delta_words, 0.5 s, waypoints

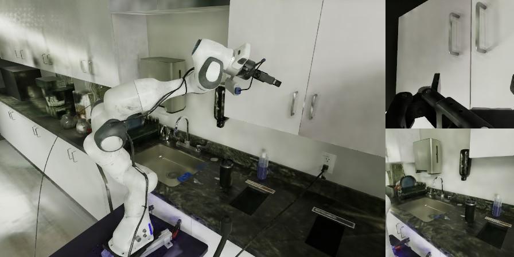R 326 198 951, 91 39 10, -11 1 99, 87. Camera 1048, 0 38 92, 100 0 0

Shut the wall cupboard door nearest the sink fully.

R right 3 down 7 near 4 cw 2 tipleft 1 open 1
